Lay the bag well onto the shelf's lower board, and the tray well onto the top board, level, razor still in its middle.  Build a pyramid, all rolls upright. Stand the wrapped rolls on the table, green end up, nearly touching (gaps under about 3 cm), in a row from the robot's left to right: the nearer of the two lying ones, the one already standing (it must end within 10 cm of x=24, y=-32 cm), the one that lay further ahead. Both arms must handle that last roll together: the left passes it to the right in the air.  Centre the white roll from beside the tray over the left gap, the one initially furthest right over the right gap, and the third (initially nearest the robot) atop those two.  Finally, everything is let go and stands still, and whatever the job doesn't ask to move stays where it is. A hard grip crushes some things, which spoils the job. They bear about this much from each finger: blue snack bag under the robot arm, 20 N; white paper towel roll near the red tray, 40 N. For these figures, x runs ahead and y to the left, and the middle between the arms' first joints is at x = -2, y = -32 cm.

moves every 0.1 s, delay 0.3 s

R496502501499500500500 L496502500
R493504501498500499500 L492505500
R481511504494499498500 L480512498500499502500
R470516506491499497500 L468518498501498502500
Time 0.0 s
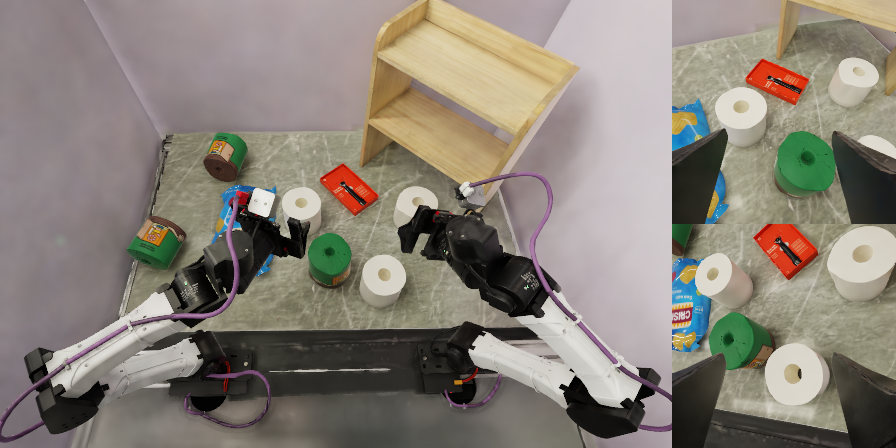C559 R547668347477545586595531508086 L479661352541514590591489461086

R475511505493500498500 L472514498501498502500
R473507506493501498494 L471516497501499503500
R472504506494502499494 L472517496501500504500
R468501507493502500500 L467524497501499506500
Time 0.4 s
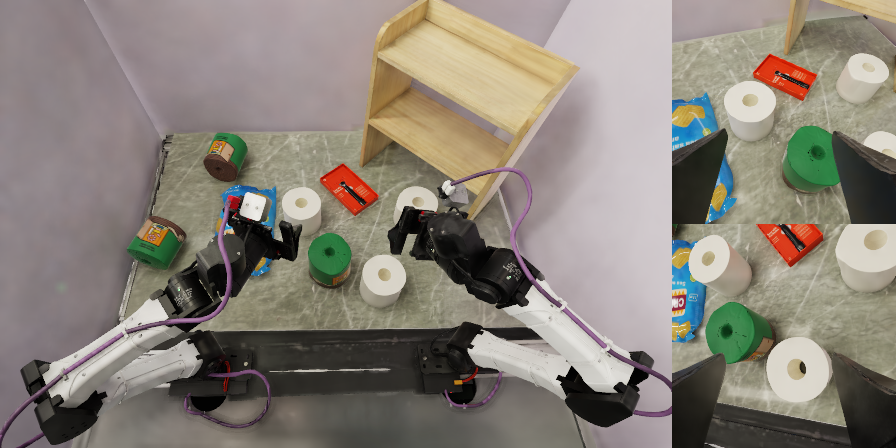C559 R539675349477555580596526510086 L470666352537514592593488464086

R463507508491502499493 L463527496500499506500
R464511507490502497494 L465525494501500506500
R462511506490501498495 L466525494501501506500
R461511505489500498494 L468528493500502507495
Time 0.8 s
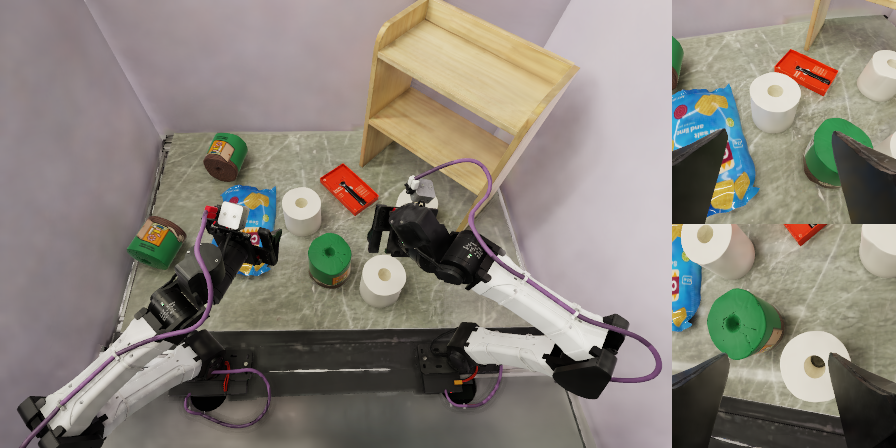C559 R529680351479564574597522508079 L459671351532513594595490469086

R461512504489500498494 L470528492500502507495
R461513503488499498495 L472527491500503506500
R462515501488499498500 L474527490501504506500
R465515500488499498500 L475527490501505506500
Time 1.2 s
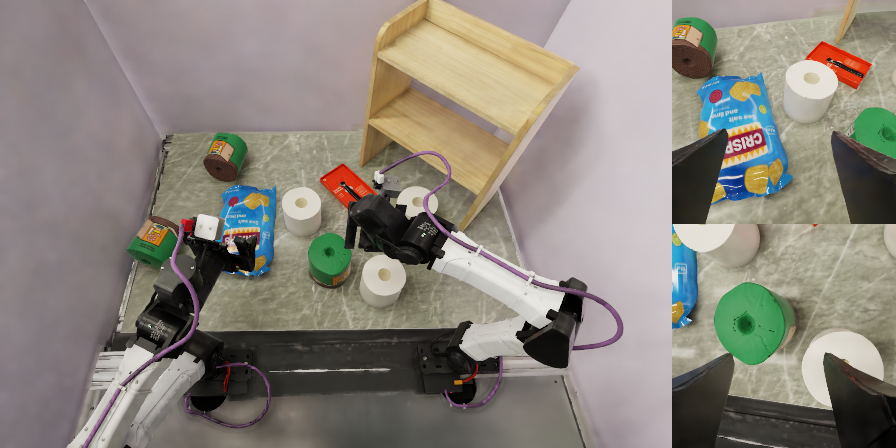C559 R517686354483573567598518506069 L444678350524514596597494477082

R466515499488499497500 L477526490501506506500
R469515498489499497500 L480525490501508506495
R472514497489499497500 L482524491502510506495
R476515496490499497500 L484524491503510506500
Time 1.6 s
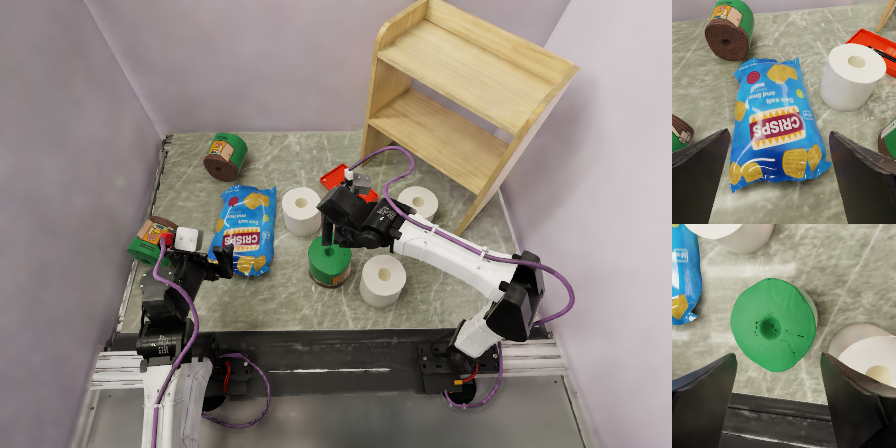C559 R505693357485581557599514506068 L430687348513515598599499487082

R480513496490500498500 L485523492504511506500
R483512496491500498500 L484521494504511507500
R485512495492500498500 L480520495505510507500
R489510495493500498500 L477520496505509508500
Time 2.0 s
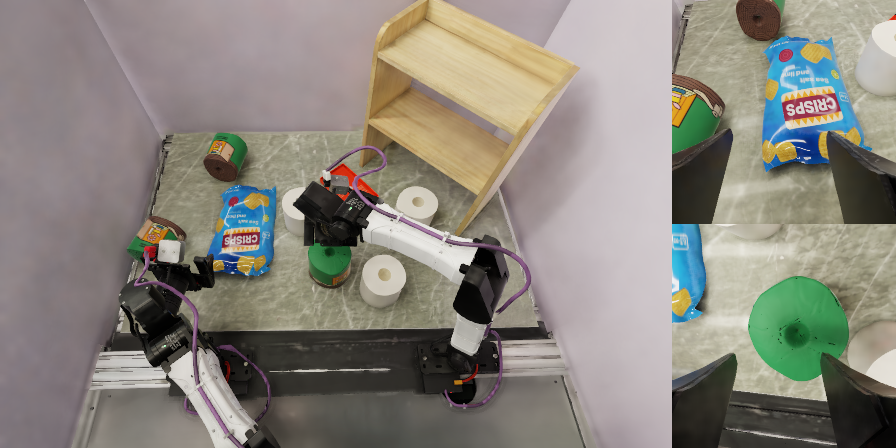C559 R496700358488586549599511506068 L418697345508517598600501492078

R492509494494500498500 L475520497506508509500
R494507494495500499500 L475518498507507511500
R495504495496500499500 L473518499507507512500
R496501495497500500500 L471518499507506513500
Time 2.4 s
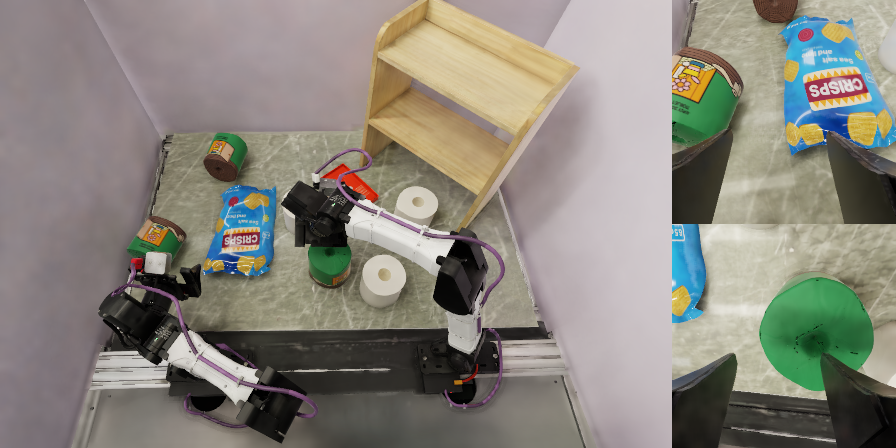C559 R492705358490589543599509506068 L408706343508518598600501492078

R497498496 L474514500507506513500
R498496496 L472513501508505513500
R499496496 L471509503508505515500
R499496497 L475502504508504514500
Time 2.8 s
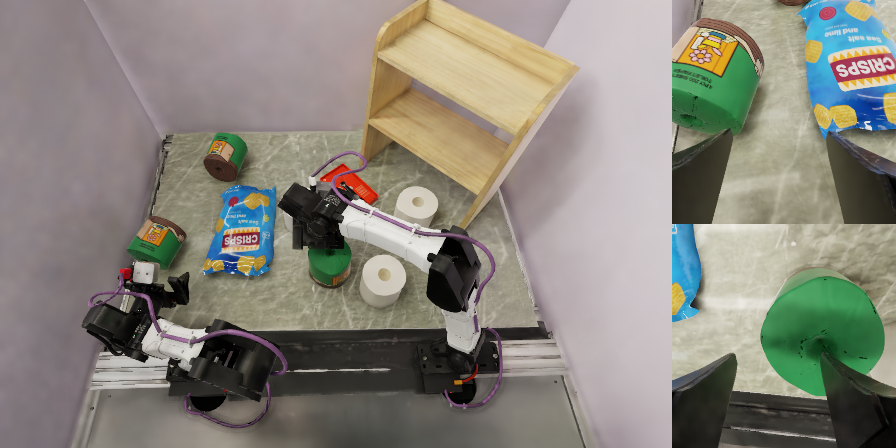C559 R491708358490591541599508506068 L398717342509518598600500491078

R499496497 L476499506508504514500
R499497497 L476495508508503514500
R500499498 L478496508508503512500
R501501498 L481496509507503509500
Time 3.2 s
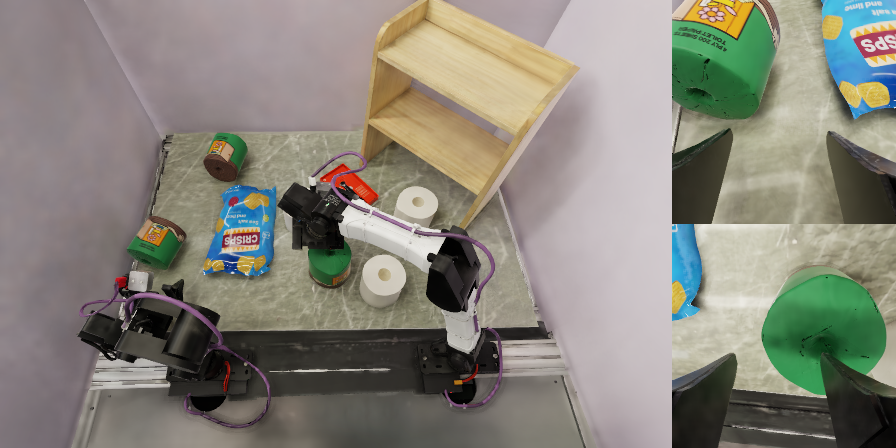C559 R491707357490591540599509505068 L393724342509518598599504490078

L486494510506503508500
L490494510506503506500
L493494508505503504500
L497495509504503503500
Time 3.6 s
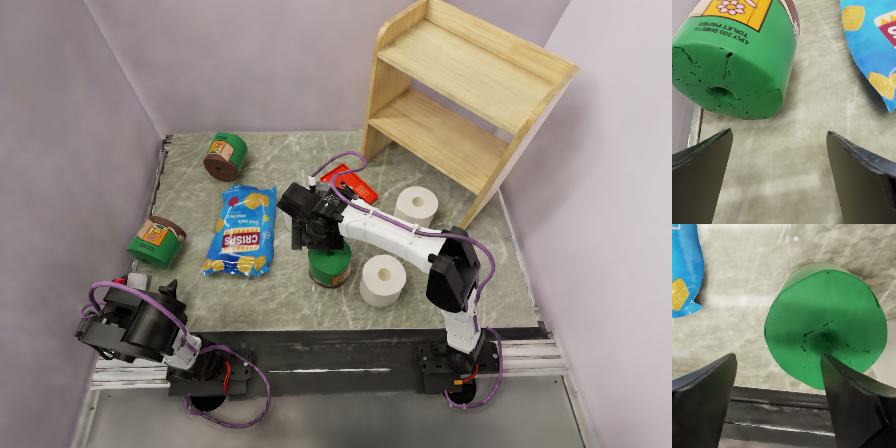C559 R491707357490591540599509505068 L387726343507515599599511491078

L500496509503503502500
L501498510503502501500
L502500508
L501500506
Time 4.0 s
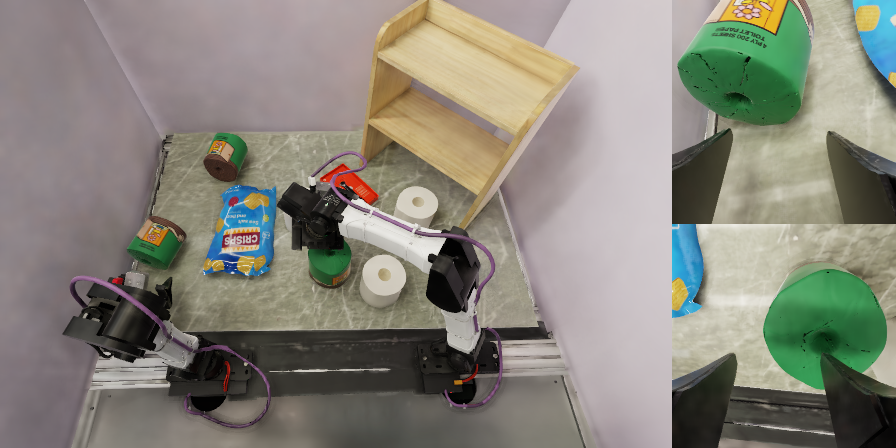C559 R491707357490591540599509505068 L385726346508513599598516490078

L500496504
L499496503
L501498501
L503500501
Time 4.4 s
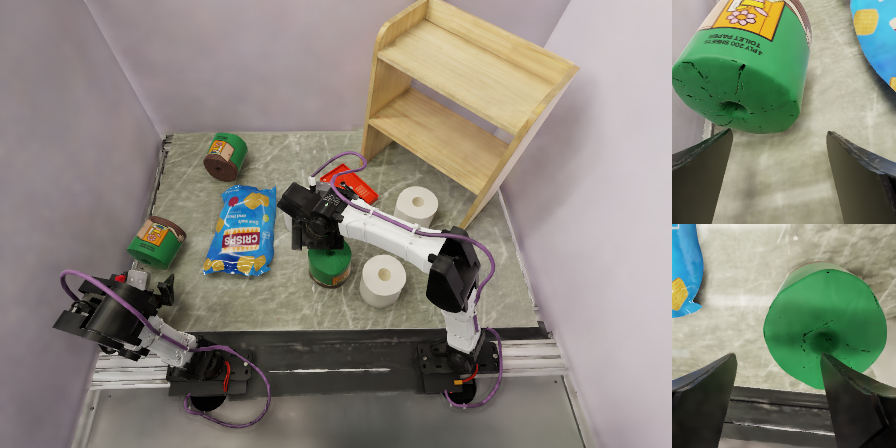C559 R491707357490591540599509505068 L385726348508511599598517490078

L503501500
L503501500
L502501500
L502501500
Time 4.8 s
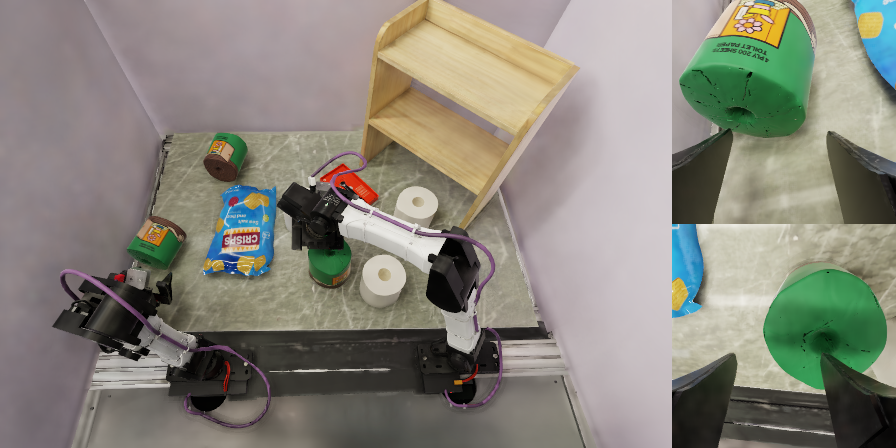C559 R491707357490591540599509505068 L385726348508511599598518490078

L502501500
hold
hold
hold
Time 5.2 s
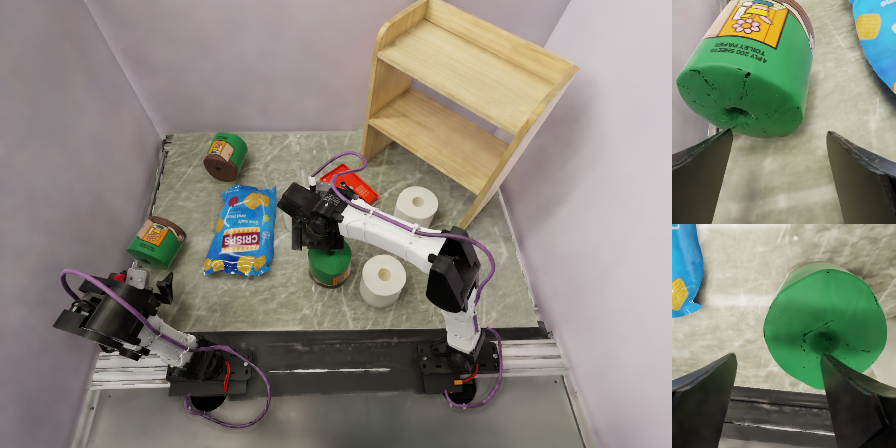C559 R491707357490591540599509505068 L385726348509511599598516490078

hold
R501502501 L501500501499501500500
R502503501499500499500 L501501502
R505505502 L502501505500502500500
R507508502498501497500 L500498508500502502500
R508513502498501496500 L499498510501503503500
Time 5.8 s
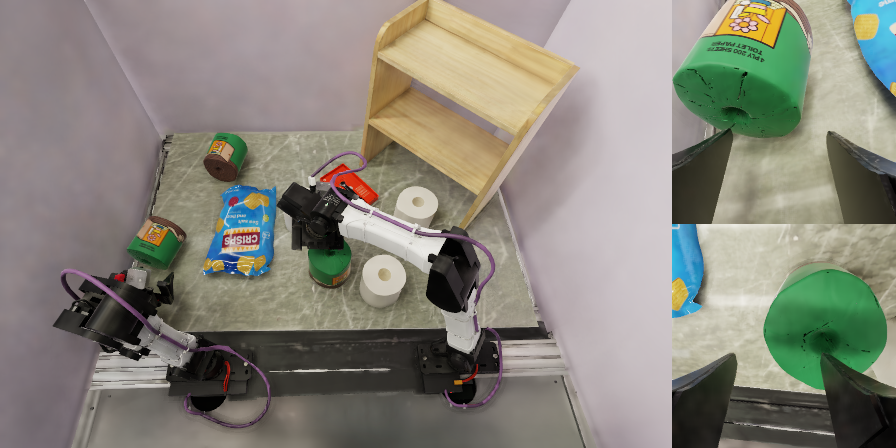C559 R491707357490591540599509505068 L386727348510512599598513489078

R508516502497501496500 L498498512501503503500
R507520501497501495500 L496498513501503503500
R506522502496501495500 L494497514501502503500
R505523503496501495500 L491496515502502504500
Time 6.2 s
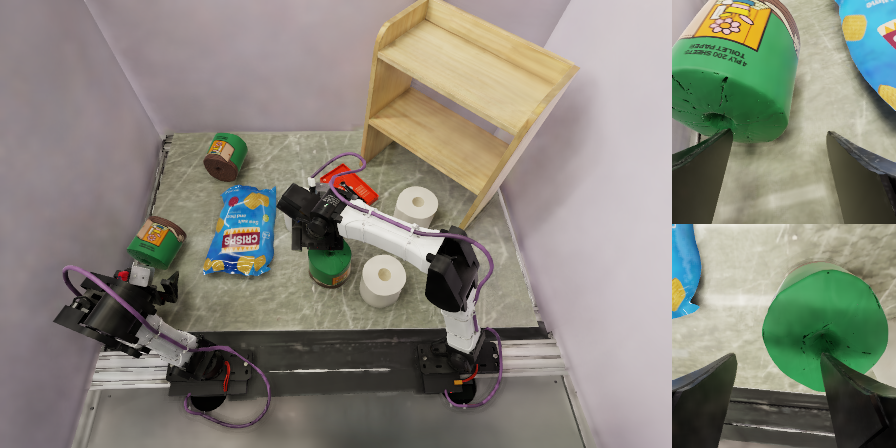C559 R491709356492592539600507505068 L389728350514512598598512485078

R505524503496501495500 L490497516502502504500
R505523503496501495500 L491498516502502504500
R505521502497501495500 L491497516502502504500
R505517502497501496500 L492497515502502504500
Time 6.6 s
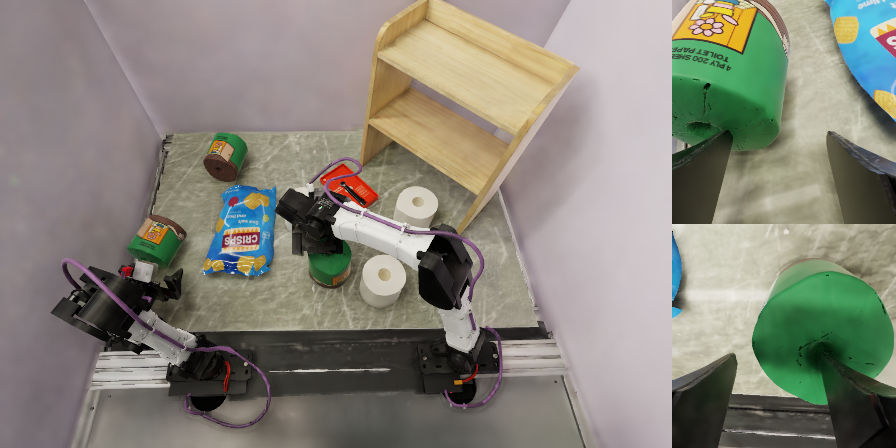C559 R492715356496593536600502505068 L390729353518512598598511481078

R505514502497501496500 L492497515501502504500
R506509501498501497500 L492497513501502504500
R506506501498501497500 L492497511501501503500
R506503501498501498460 L492498507
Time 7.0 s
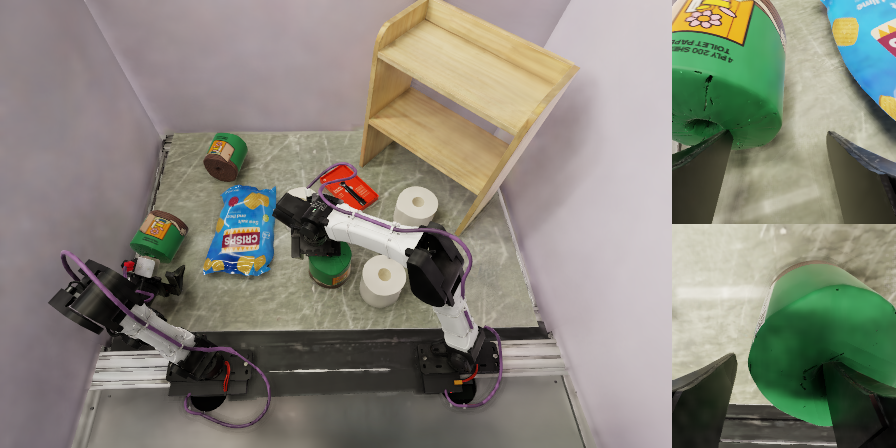C559 R491720357499594535600500505068 L390730357521512597597511477078

R506503501498501498460 L492498505
R505503501499501498464 L492496505502499503500
R505502501499501498480 L492495505502500503500
R505502501499500498482 L492495505502500503500
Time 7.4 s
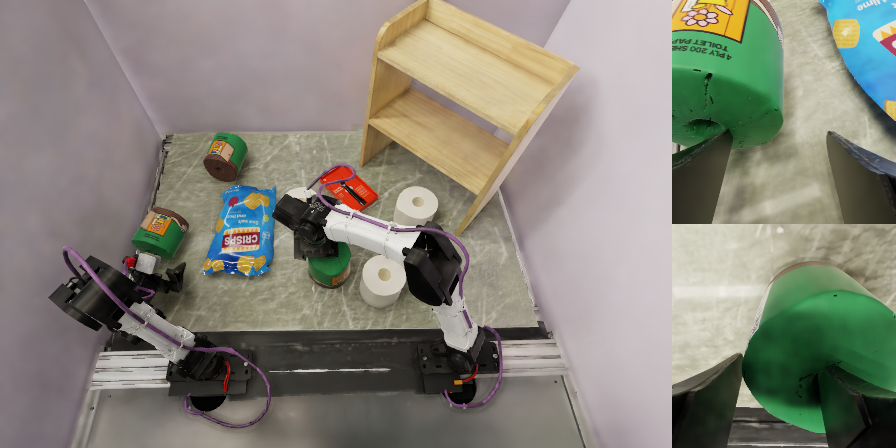C559 R491721357500594534600499505042 L390731359522513597596511476078

R505502501499500498482 L492495504502500503500
R504502501499500498482 L495496503
R504499501 L498498501
R504496501
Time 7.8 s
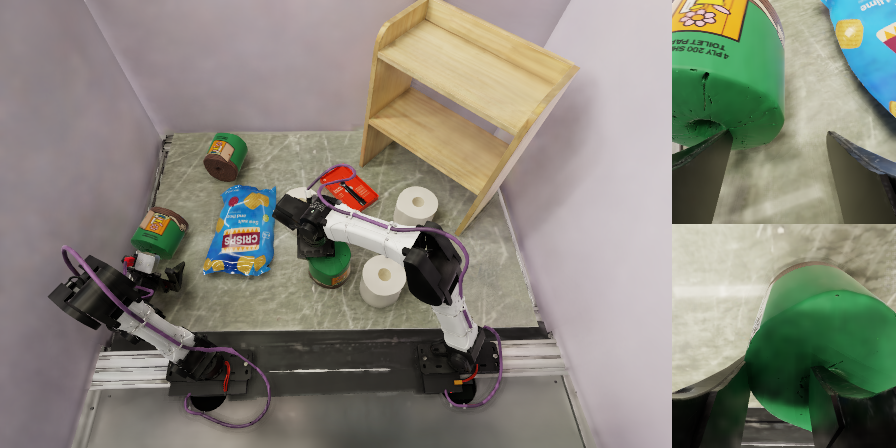C559 R491721357500594534600499504040 L389730359522512597596513476078

R504488501
R504480500
R503469497
R501461494502500501490
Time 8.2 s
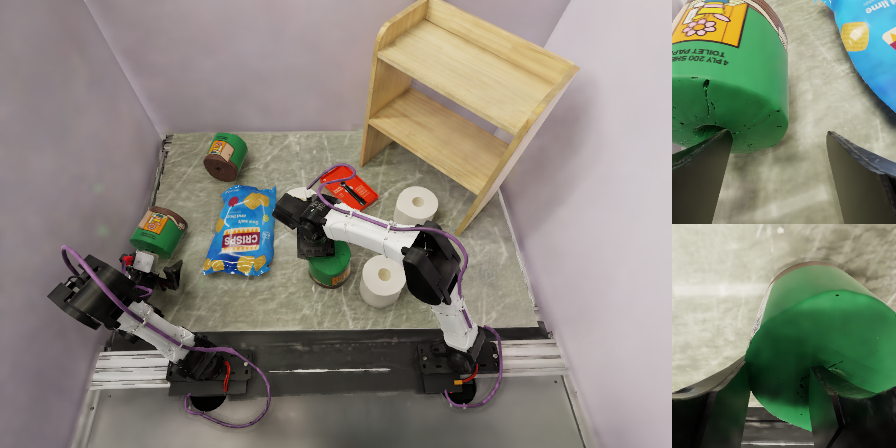C559 R491721357500595533600498504040 L388729360522512597596514476078

R496458483503499503490
R494459472504499505490
R495464461504499506490
R494463455506499508490
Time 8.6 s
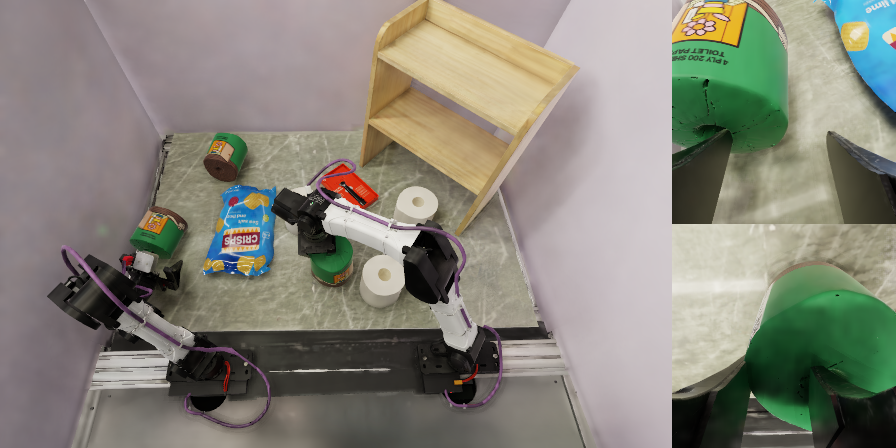C559 R493717357503595531600495504040 L388730360522512597596514476078

R497466464506499508490
R501474472506501508490
R504483480506501507490
R505489484506502506490
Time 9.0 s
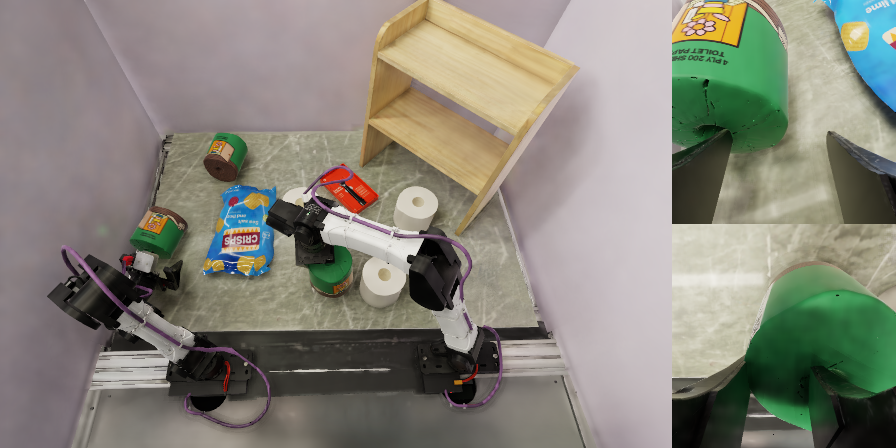C559 R492713345502595530600496507040 L388730360522512597596514476078

R502490489506501507490
R496488493507500509490
R495488496508500509490
R495485498507500508490
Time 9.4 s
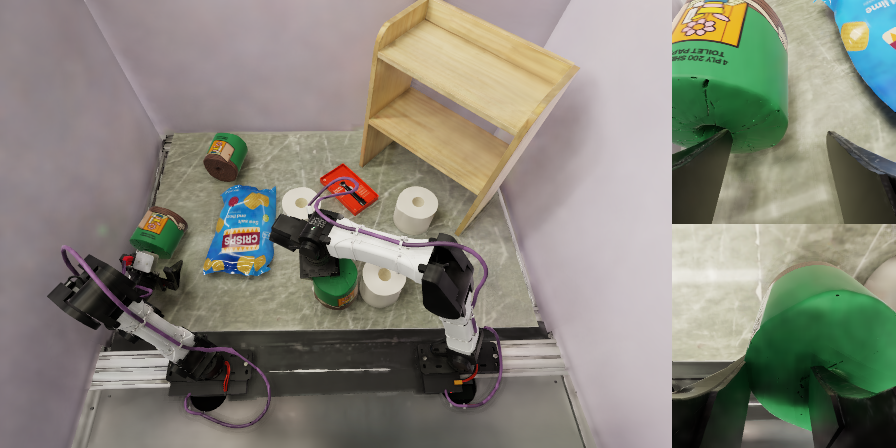C559 R495715339504596529600494505040 L388730360522512597596514476078

R494485499507500508490
R493485500507500508490
R495488500507500507490
R495487500507500507490
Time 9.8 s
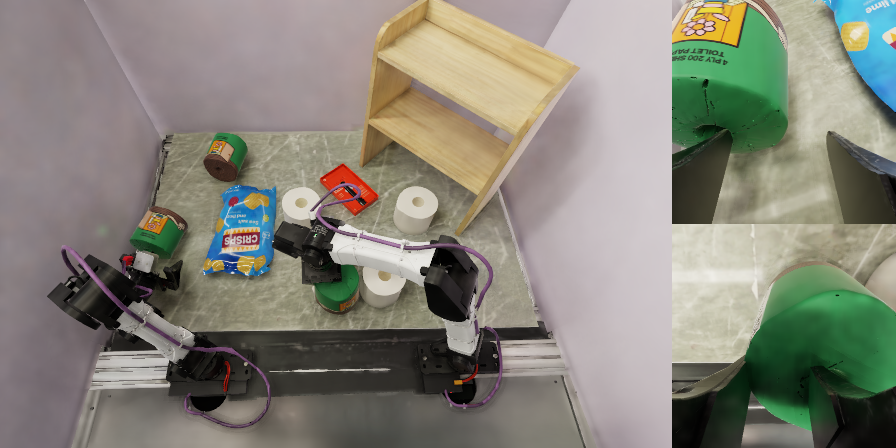C559 R495718338502595530600496505040 L388730360522512597596514476078

R494486500507500507490
R493484500506499508490
R493482500506499508490
R494481500506499507490
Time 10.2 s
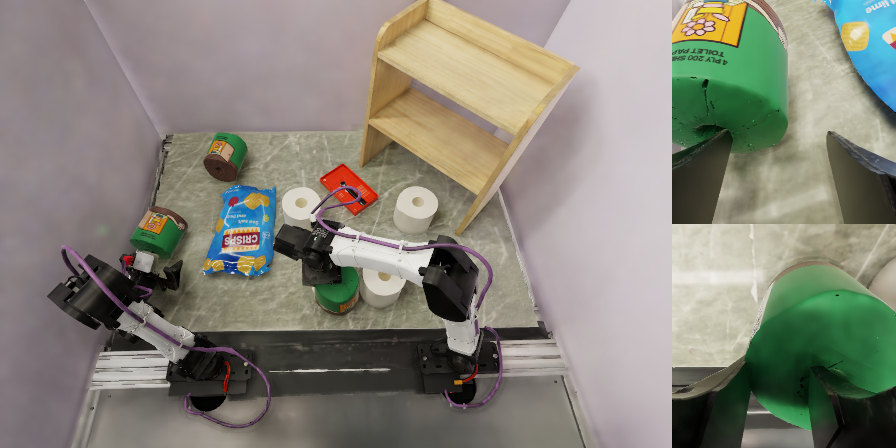C559 R496720338503595530600496505040 L388730360522512597596514476078

R494480500506499507490
R494480500506499507490
R494480500506499507490
R495481500506499506490
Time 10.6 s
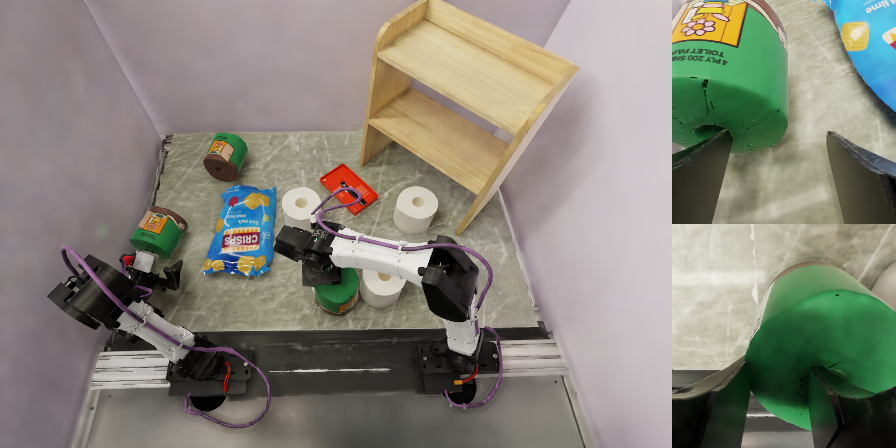C559 R496721338502595530600496505040 L388730360522512597596514476078

R496485500504500505490
R498492501502501502490
hold
R501504501
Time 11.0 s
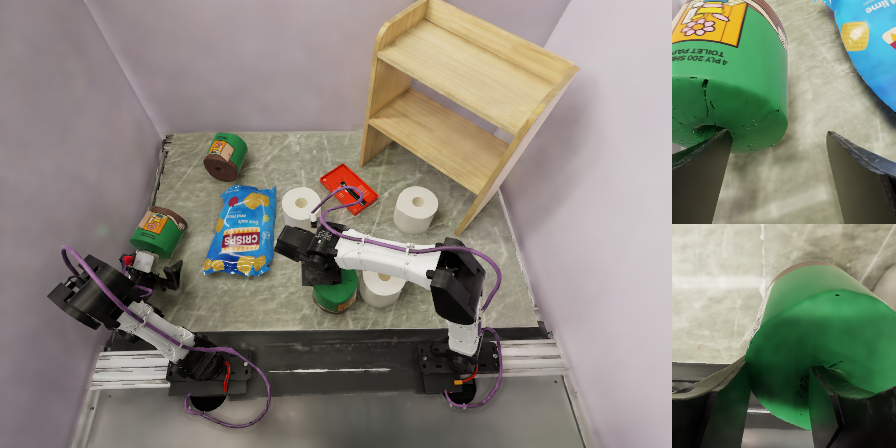C559 R494716337496594535600502506040 L388730360522512597596514476078

R501504500
R501504500
R501504500
R500504500
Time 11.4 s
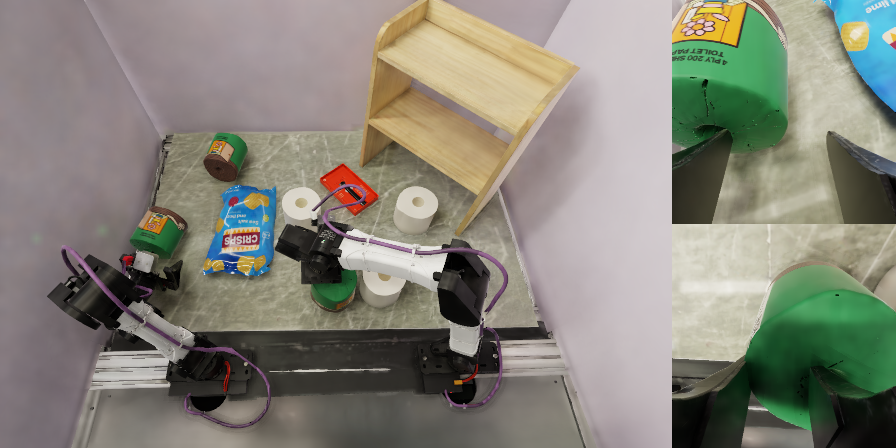C559 R494715338496593536600503505040 L388730360522512597596514476078

R500504500
R500503500
R500503500
R500503501
R500502501
R500500500
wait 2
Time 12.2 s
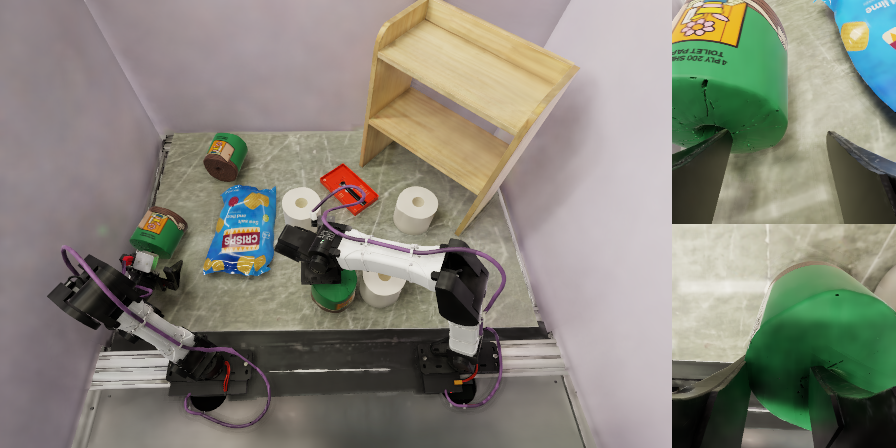C559 R494716338497594535600502505040 L388730360522512597596514476078

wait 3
R498501501 L500500498
R496504501500499499490 L499500497
R495507501 L499498494499499499500
R494511502499499498490 L498497491
R494510502 L496494490499496497500
R493508503500500499490 L495491490500495495500
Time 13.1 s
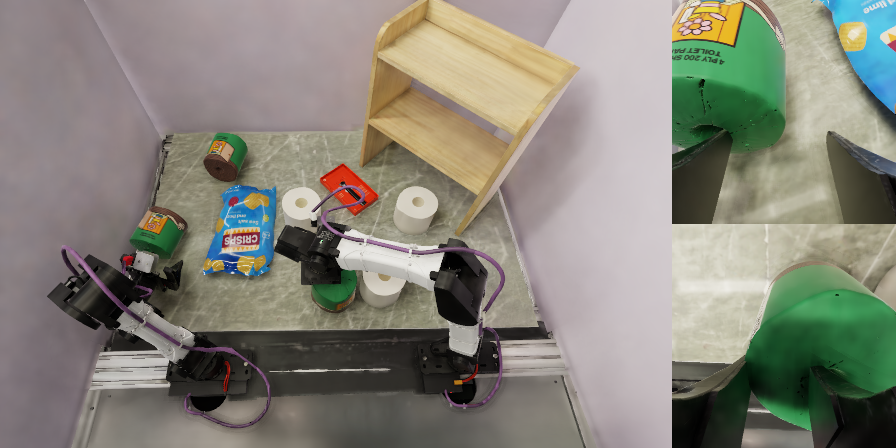C559 R494717338497594535600501505040 L389730360523512597596513476078

R494504503 L497490492499492492500
R494501503 L497489494498491488500
R495499502501500501518 L495486496498489488500
R495498502501499501518 L490485497498487488500
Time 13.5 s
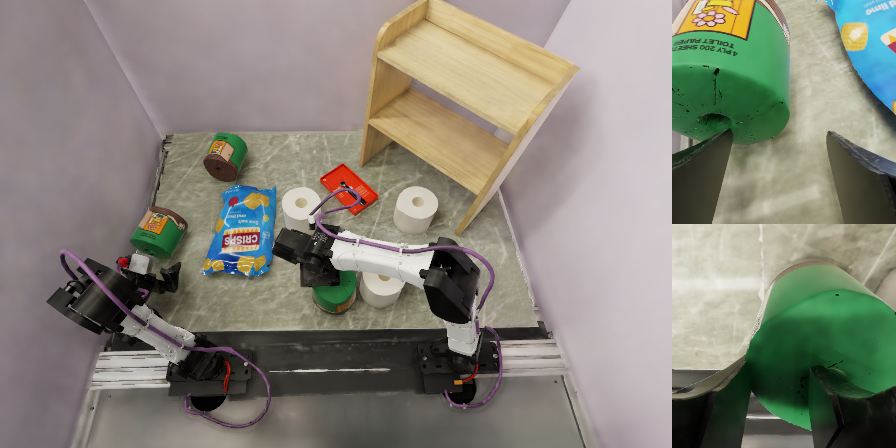C559 R494721338501594533600498505040 L388729357520512597598507479078

R495498502501500501516 L489487496498485487500
R496499502 L489488496497484486500
R498499501500500501500 L488487497497484487500
R499498500 L487487497497484487500
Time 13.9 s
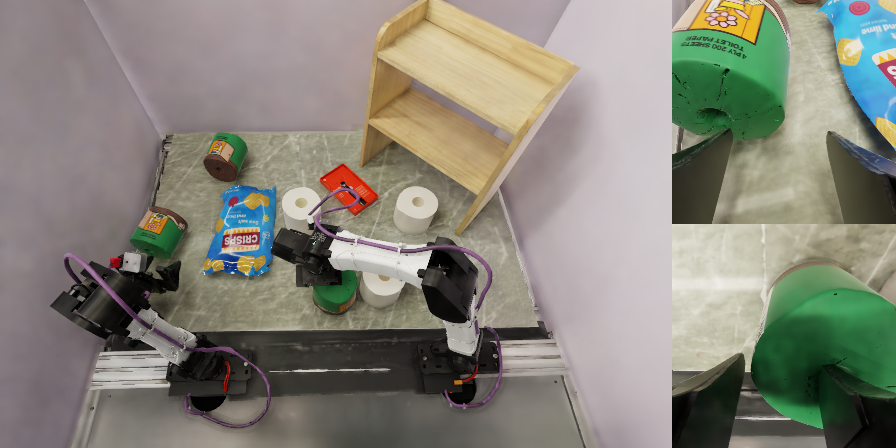C559 R493720338500594534600498505057 L388726356515512598599493486078

R499490499501499503508 L489491499497486488500
R499483499502499505508 L492497500497488488500
R500472501503499506508 L495501503497490491500
R500460502504499508500 L496502505498492495500
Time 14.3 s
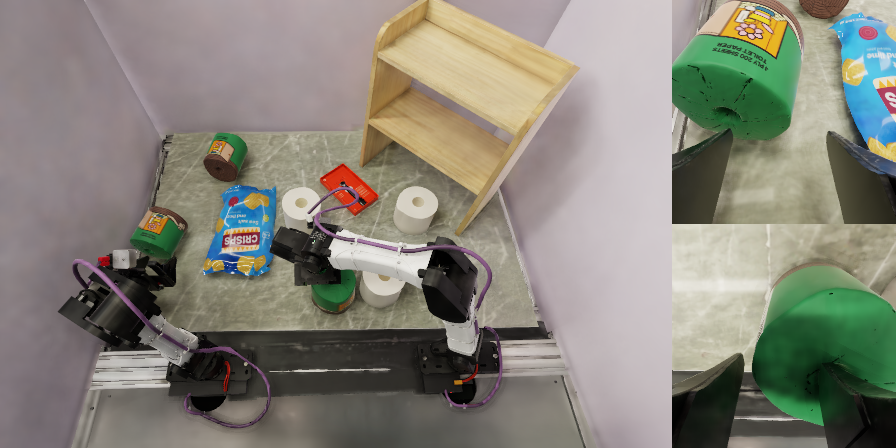C559 R493720339499594534600499505058 L386722356506512599598481497078

R502452512508496509500 L497501505499494498500
R505448521511494509500 L496500504499495500500
R511459533513492507500 L495500502500495501500
R513470543515490506500 L495499501500496502500
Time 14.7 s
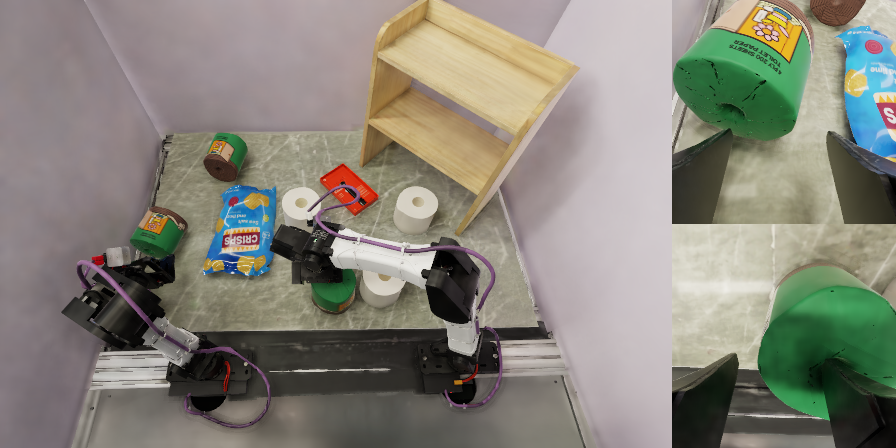C559 R491714339495593537600504505066 L386722357502514599596473502078

R512480545515490505500 L495499501500496502500
R512490545516489505488 L496499500500497503500
R510495544516488505488 L496499500500497503500
R508496546517487506491 L497498500501497503500
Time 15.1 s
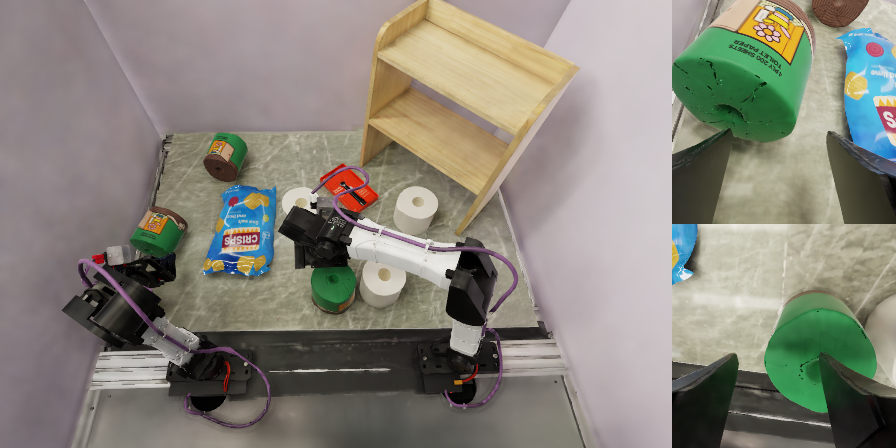C559 R494705350487588546599509512066 L386722357501515599596471504078

R506494550518487507490 L497498500501498502500
R504493551519486508491 L498497501
R502493549519486509493 L498498501
R500494548519485509491
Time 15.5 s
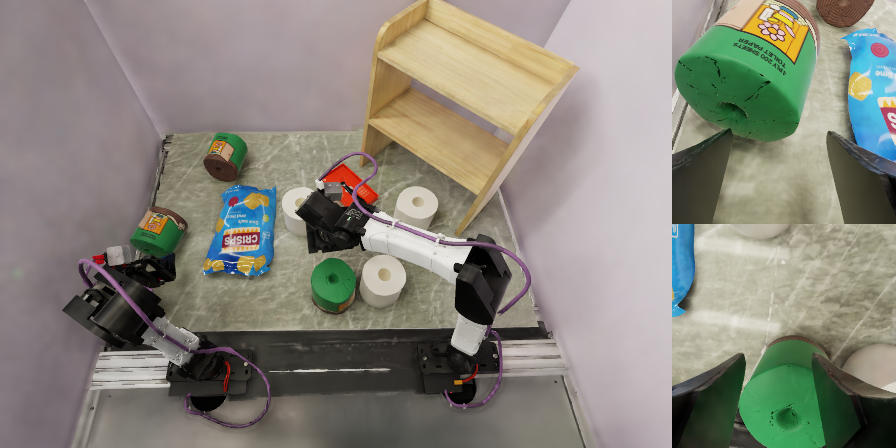C559 R498707363482581555598508521052 L385723357498515599596473506078

R498493548519484510491
R497492547520484510493
R497494548520483510492
R496498547520483510493
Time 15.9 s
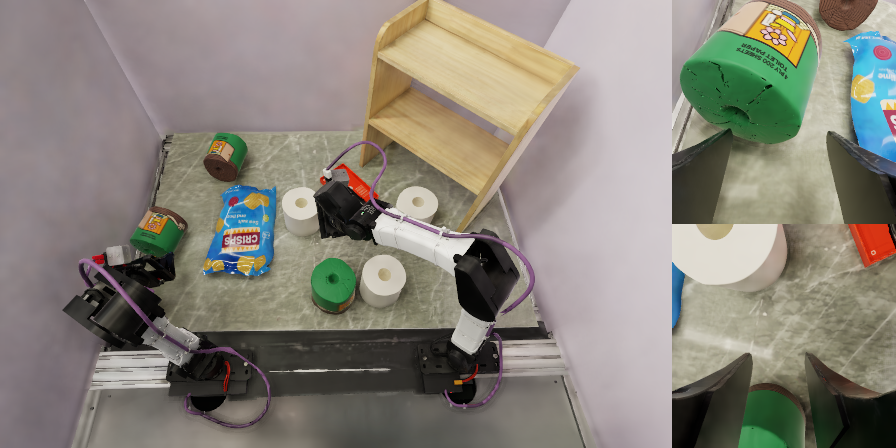C559 R502710377474573564595507530037 L385722357497514599596474507078

R495502545519483509495
R495509545519483508500
R495512544519483507500
R494509537518484507500
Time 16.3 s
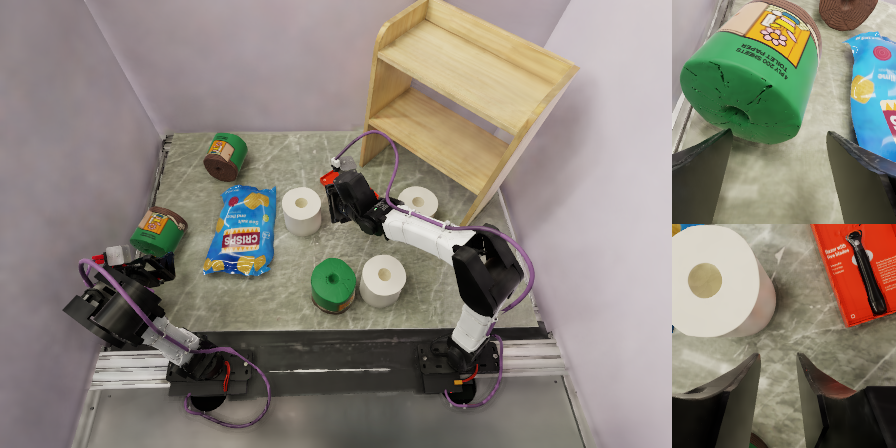C559 R504710392464559572592508539030 L385722358497514599596474507078

R493508537519484508500
R492506535520484508500
R492503527517486507500
R493505522516486506500
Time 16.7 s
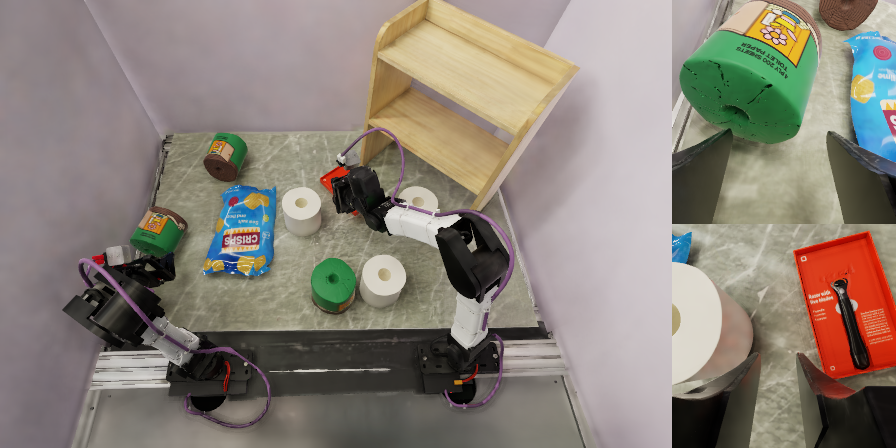C559 R506717405456549575587506548030 L385722357497514599596473507078

R492502517515487506500
R492500514514488506500
R494503511512489505500
R494502508511490504500
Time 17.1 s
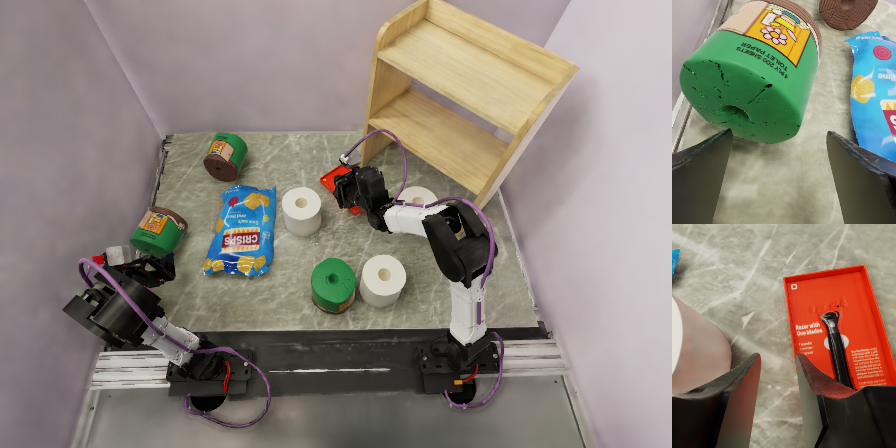C559 R505722413448539576583504555030 L385722357497514599596473507078

R494499506511491504500
R494497504510492504500
R495497502508493504500
R496498501507493503500
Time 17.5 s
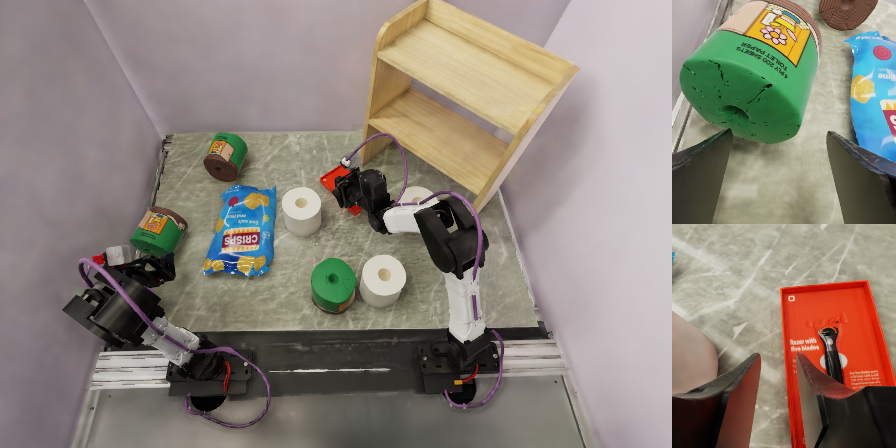C559 R505726417443534575580502559030 L385722357497514599596473507078

R497500501507494503500
R497500500506494502500
R498500499505495502500
R498498498505495502500
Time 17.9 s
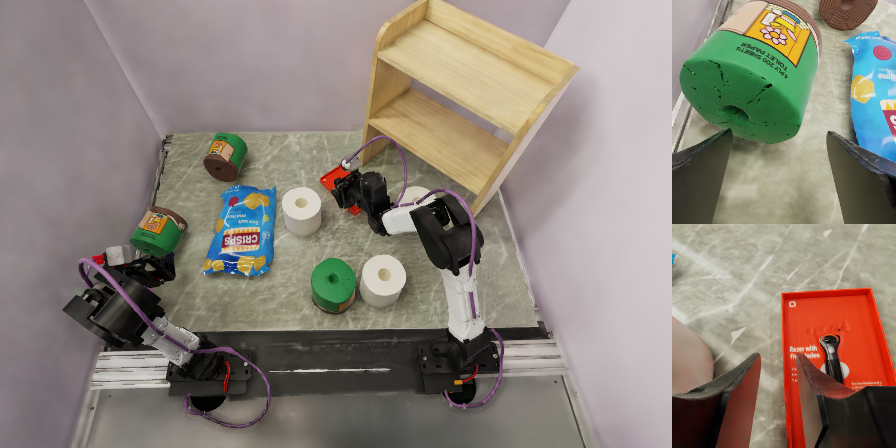C559 R504728418441530575579502561030 L385722358497514599596473507078

R498495498505495502500
R499496498505495502500
R499497497504495502500
R499497497504495501500
